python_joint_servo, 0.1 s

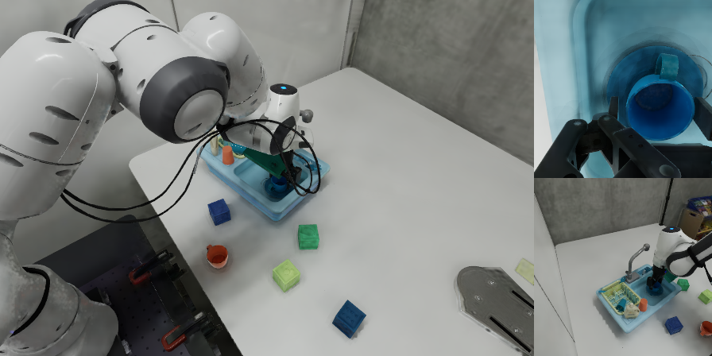R joints -2 50 14 -101 -22 149 18, 629 133 75, 1 -1 -100, -16 99 -1, 71. Camera 191 -363 828, 41 53 -75, 79 -61 0
arm.servo_j([-0.033, 0.875, 0.240, -1.768, -0.379, 2.600, 0.312])
arm.gripper.move(0.071)

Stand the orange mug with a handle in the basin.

arm.servo_j([-0.037, 0.876, 0.247, -1.765, -0.373, 2.585, 0.309])
arm.gripper.move(0.072)
